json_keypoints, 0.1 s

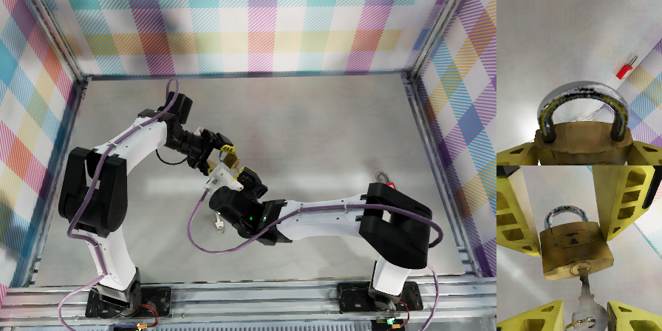R 277 31 141, 91 12 -40, 37 -66 65, 23. L 330 67 132, -6 -79 -62, 56 -53 63, 47. Camera -174 22 948, 51 -1 -86, -2 -100 0
{"right": {"points": [168.5, 17.3, 189.1, 269.4, 45.5, 126.8, 285.5, 17.4, 154.9]}, "left": {"points": [336.6, 160.9, 205.6, 348.8, 48.5, 153.2, 311.0, 84.5, 110.5]}}

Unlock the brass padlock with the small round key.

{"right": {"points": [175.5, 17.5, 191.5, 280.4, 38.5, 136.3, 288.1, 25.6, 149.5]}, "left": {"points": [337.1, 160.9, 204.7, 334.1, 60.1, 138.7, 321.7, 71.9, 124.9]}}
